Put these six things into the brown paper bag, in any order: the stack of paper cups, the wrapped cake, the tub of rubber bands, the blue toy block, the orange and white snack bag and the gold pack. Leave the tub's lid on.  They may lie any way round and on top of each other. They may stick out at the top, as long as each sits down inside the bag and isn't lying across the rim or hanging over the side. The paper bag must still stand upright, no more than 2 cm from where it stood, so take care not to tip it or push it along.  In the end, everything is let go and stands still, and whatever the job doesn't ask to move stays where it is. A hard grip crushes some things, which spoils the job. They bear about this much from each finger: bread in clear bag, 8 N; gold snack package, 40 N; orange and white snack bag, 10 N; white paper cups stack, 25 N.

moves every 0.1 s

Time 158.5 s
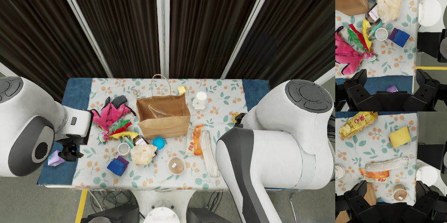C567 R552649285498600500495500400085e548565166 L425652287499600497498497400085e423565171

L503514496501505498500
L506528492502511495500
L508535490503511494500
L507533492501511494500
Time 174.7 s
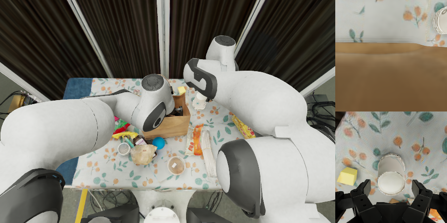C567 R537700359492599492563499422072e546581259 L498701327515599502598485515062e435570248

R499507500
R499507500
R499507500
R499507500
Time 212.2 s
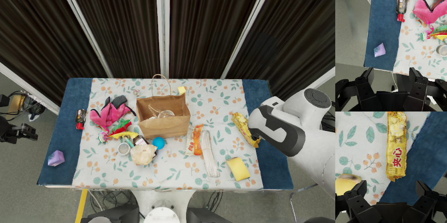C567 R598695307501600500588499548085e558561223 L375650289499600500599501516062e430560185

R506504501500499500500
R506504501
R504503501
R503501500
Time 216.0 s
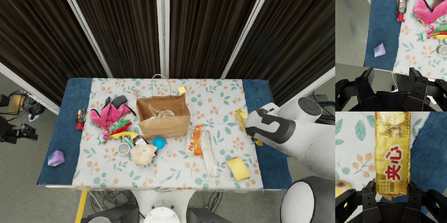C567 R601708308499600500588501547047e561566234 L375650289499600500599501516062e430560185

hold
hold
R500497501
R500498501
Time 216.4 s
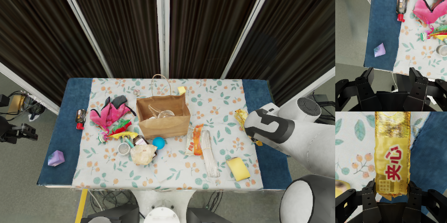C567 R601709308500600500588501547047e561565234 L375650289499600500599501516062e430560185

hold
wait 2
R492477501495496496490
R483455501490491493490
R476439502488490491490
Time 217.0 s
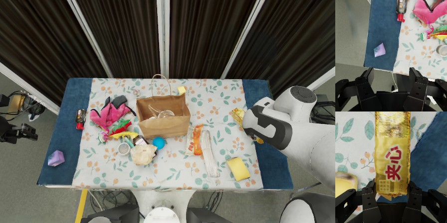C567 R596697309506599491584500555047e558563229 L375650289499600500599501516062e430560185

R479443501488490492490
R483451500489490491490
R481449502489490491490
R479444502490490490490
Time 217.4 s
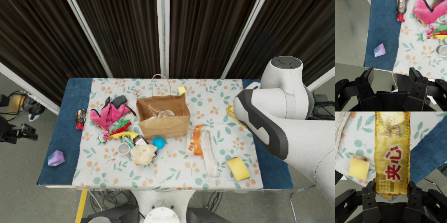C567 R588675309521595478574499567046e553559219 L375650289499600500599501516062e430560185

R481445501489490490490
R480448503490489490490
R479448503490489490490
R476448503491489489490
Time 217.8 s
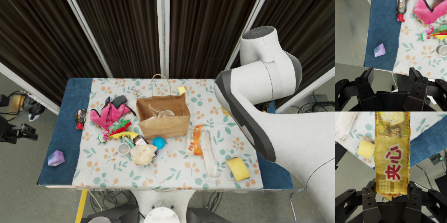C567 R579653310539587469562500578046e550559216 L375650289499600500599501516062e430560185

R474449503491489488490
R470454504492489487490
R468456505492488487490
R465461506492488486490
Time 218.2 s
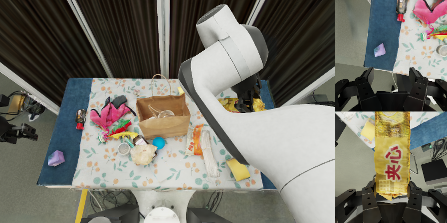C567 R568635311557576468550499587046e546559216 L375650289499600500599501516062e430560185

R463463506492489486490
R459469507493489486490
R457471508494488486490
R461479507495490487490
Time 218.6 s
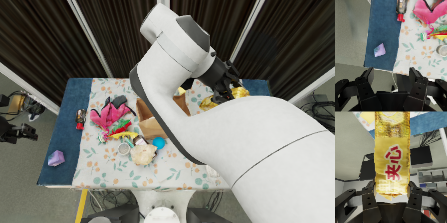C567 R549620314578558474532500595046e540561223 L375650289499600500599501516062e430560185

R465485505496492489490
R469489507497493491490
R481493505498495494490
R479494503499495494490
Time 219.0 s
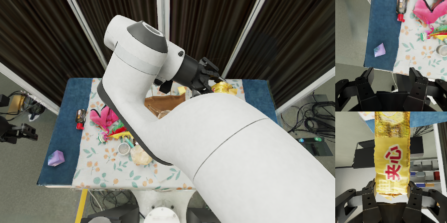C567 R537616315586547480523500597046e534563228 L375650289499600500599501516062e430560185

R475496505498494493490
R463495506498492491490
R472497504498496493490
R478498505499496494490
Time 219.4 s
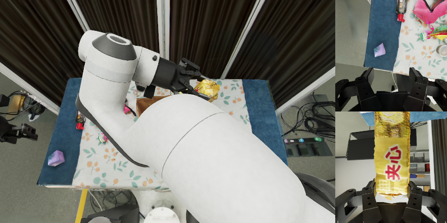C567 R526615317592537486515500599046e528567233 L375650289499600500599501516062e430560185

R475498507499495493490
R462499506499492491490
R473500503499495494490
R478499505499496495490
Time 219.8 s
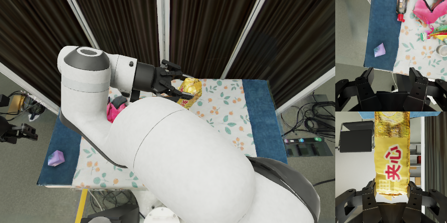C567 R514614319596528494506499600046e522571237 L375650289499600500599501516062e430560185

R475498506499495493490
R461500506499493490490
R472502503499496493490
R478499506500496495490
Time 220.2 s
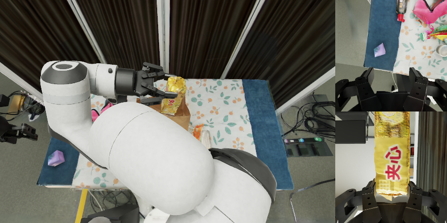C567 R502615320598518501499500600046e515576241 L375650289499600500599501516062e430560185

R475496508500495494490
R461499506500492491490
R472503502499496493490
R478500505500496495490
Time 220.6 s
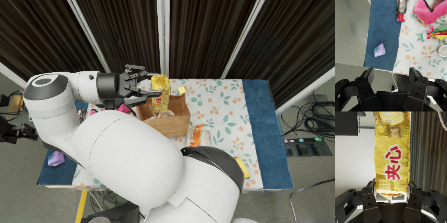C567 R490614322599508509491500600046e506583243 L375650289499600500599501516062e430560185

R475497508500495494490
R461499507500493491490
R473503502500496493490
R493511503
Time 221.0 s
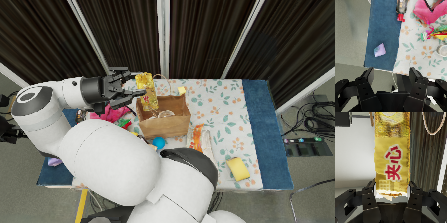C567 R479615323599498516484500599046e499590243 L375650289499600500599501516062e430560185

R504519504
R500531502
R496537499
R496537500
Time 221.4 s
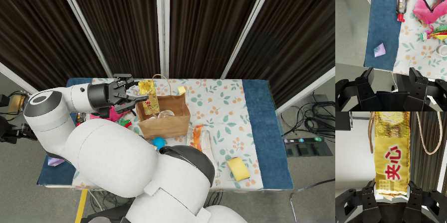C567 R479626324599498516484500599046e498593245 L375650289499600500599501516062e430560185

R497536500
R497530500
R497531500
R496532500
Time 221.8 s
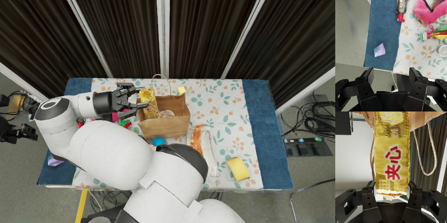C567 R478639323599499516484500599046e496598248 L375650289499600500599501516062e430560185

R497530500
R498526501
R499520501
R499518501
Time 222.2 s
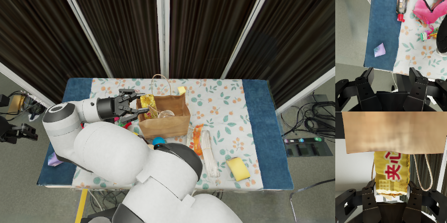C567 R477648323599499516484500599046e494602249 L375650289499600500599501516062e430560185

R499515500
R499513500
R500510500
R501510501
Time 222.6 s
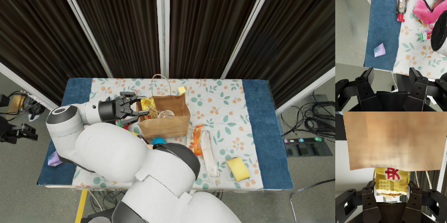C567 R477653323599499516484500599046e493605250 L375650289499600500599501516062e430560185

R501509501
R500509501
R500509501
R500509501
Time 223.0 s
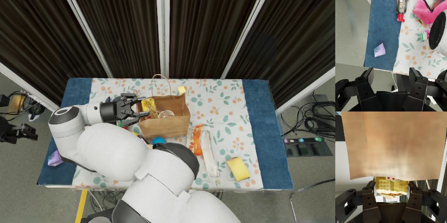C567 R477656323599499516484500599046e493606250 L375650289499600500599501516062e430560185

R500506500
R500502500
R500501500500500501520
R500501500500500500520
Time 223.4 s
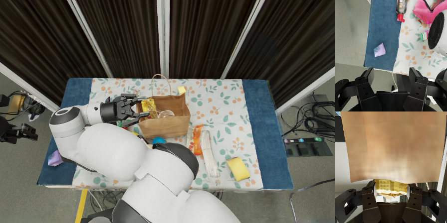C567 R477657323599499516484499599050e492607250 L375650289499600500599501516062e430560185

R501502500499500500520
R501502501499500500513
R501502501500500500505
hold
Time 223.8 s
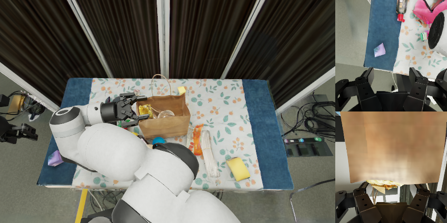C567 R477657323599499516484500599066e492607250 L375650289499600500599501516062e430560185

hold
hold
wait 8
L487496494
R500500500499501501500 L474493487
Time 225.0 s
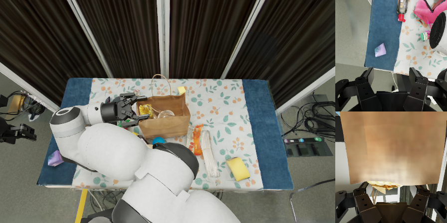C567 R477657323599499516484500599066e492607251 L374649289499600500599501516062e430560185

L466491482500500499500
L469491483
L471491485
L470491485
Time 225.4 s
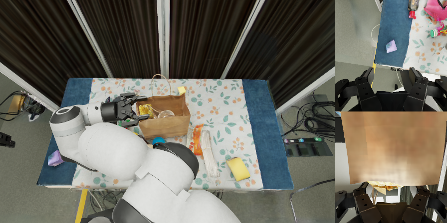C567 R477657323599500515485500599066e492607251 L359645281500600501599500516062e429560186

R491493498 L469492483
R483488497 L469493483
R478486496 L470493484
R487483494500504504519 L482496491
